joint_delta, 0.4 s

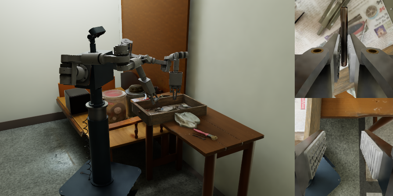R joints 3 67 15 -100 76 68 48, 419 -37 200, 29 31 -90, 74 -67 0, 41. L joints 17 66 -46 -74 106 -106 23, 469 283 140, -1 -1 -100, 98 22 -1, 7. Camera 929 -1619 846, -32 88 -34, 94 34 0

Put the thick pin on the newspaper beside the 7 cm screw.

R500500500500500500500502 L589560511590601608572496
